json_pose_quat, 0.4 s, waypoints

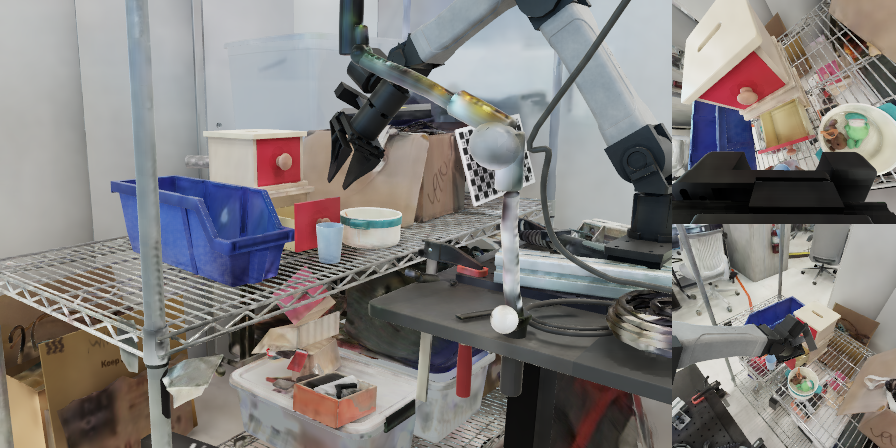R 525 48 138, 61 19 -77, -28 -85 -44, 32. Camera -223 885 283, 66 -73 -20, -74 -67 0
{"arm": {"position": [0.525, 0.048, 0.138], "rotation": [0.171, -0.916, 0.209, -0.297], "gripper": 0.032}}

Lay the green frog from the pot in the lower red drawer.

{"arm": {"position": [0.561, -0.054, 0.138], "rotation": [-0.018, -0.867, 0.406, -0.287], "gripper": 0.033}}
